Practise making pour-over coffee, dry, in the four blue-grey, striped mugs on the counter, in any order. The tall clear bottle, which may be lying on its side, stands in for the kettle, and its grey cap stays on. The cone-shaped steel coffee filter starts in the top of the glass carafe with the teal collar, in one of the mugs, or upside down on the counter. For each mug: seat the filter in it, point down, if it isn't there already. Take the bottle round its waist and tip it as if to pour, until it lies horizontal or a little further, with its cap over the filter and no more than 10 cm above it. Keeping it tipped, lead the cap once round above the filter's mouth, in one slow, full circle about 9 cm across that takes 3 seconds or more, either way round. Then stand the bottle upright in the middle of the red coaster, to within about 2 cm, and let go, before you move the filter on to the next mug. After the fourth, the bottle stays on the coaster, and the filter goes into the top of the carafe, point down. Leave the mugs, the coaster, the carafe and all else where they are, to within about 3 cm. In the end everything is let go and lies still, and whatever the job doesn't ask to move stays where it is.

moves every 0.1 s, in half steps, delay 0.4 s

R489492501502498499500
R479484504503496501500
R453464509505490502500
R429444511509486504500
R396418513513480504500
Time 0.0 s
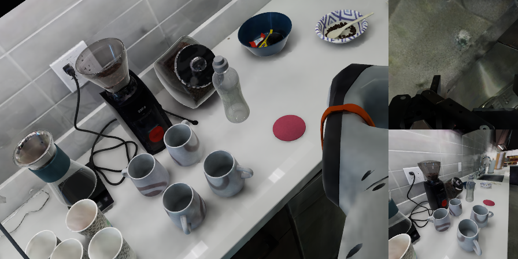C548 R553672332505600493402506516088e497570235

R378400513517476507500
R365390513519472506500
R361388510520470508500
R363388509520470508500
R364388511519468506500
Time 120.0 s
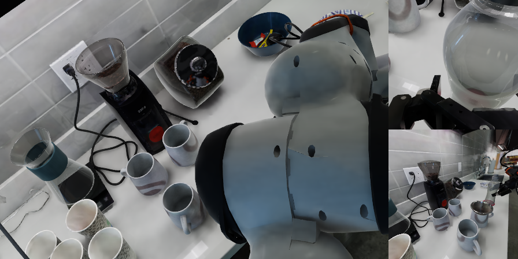C548 R493691407428556541549500587088e499583293

hold
R499498498500500500460
R499498498500500500460
R499498498500500500460
R501498497500500500460
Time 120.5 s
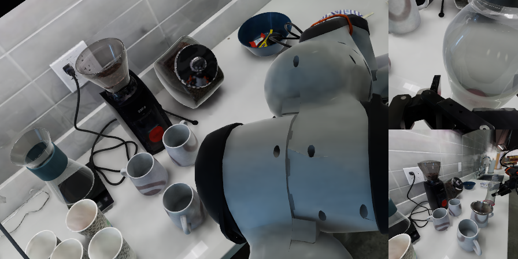C548 R493691407428556541550501587088e498583293

R501498497502500499460
R501498497502500499460
R501498497500500500460
R501498497500500500460
hold
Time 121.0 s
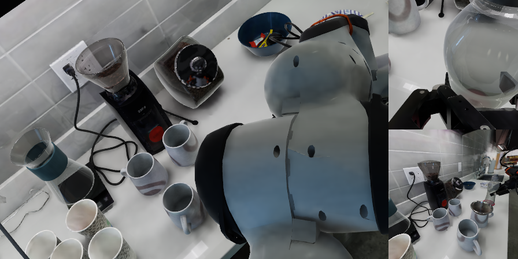C548 R493691407428556541550501587062e498583293

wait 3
R501494497
R501486497
R500472496498500496490
R498458492497498495490
R496450484492496484490
R494446476488496472490
R489456465481494458490
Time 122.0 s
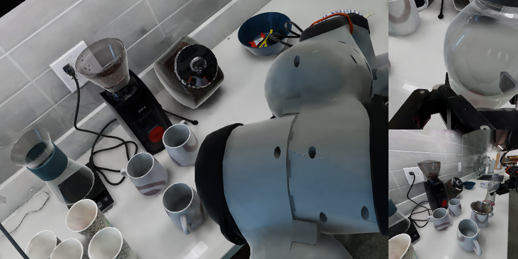C548 R493689407428556541550500587061e499582292

R483464455478492448490
R482474448476492440490
R483480446474492437490
R487484444473492435490
R491486444474492432490
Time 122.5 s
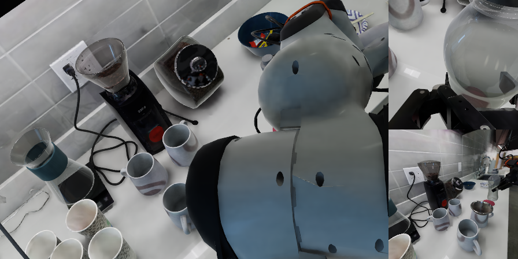C548 R494681405437569535548498588061e498578284

R495488446474492432490
R498488447474492432490
R497490445472492431490
R499486446469494431490
R500482453471494430490
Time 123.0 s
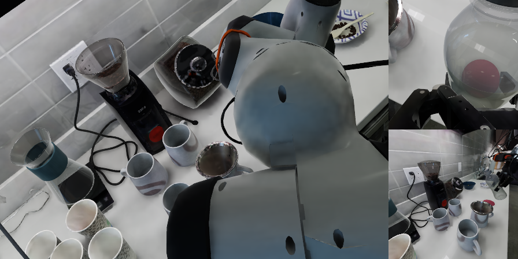C548 R490677396472594518540494591061e496573273

R503478458470494428490
R503478462469494426490
R504480469471494425490
R503484476473494431490
R504486482474494437490
